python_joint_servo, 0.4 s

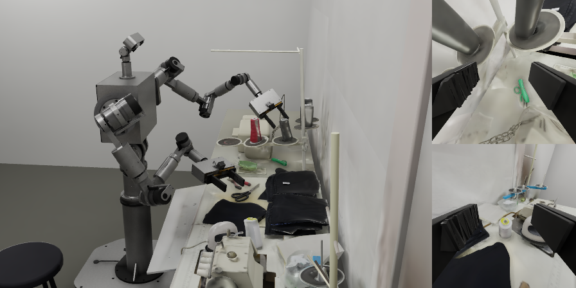R joints 125 -98 -118 -99 -68 111 61, 416 -353 186, 67 -73 -14, -73 -68 3, 72. L joints 48 64 -80 -93 -46 70 28, 603 321 224, 62 -46 -64, -78 -47 -41, 72. Camera 512 -1836 884, -10 93 -34, 99 10 0
right.servo_j([2.179, -1.707, -2.061, -1.726, -1.193, 1.946, 1.068])
right.gripper.move(0.072)
left.servo_j([0.835, 1.114, -1.405, -1.624, -0.811, 1.219, 0.481])
left.gripper.move(0.072)

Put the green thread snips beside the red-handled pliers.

left.servo_j([0.770, 1.174, -1.331, -1.386, -0.858, 1.300, 0.450])
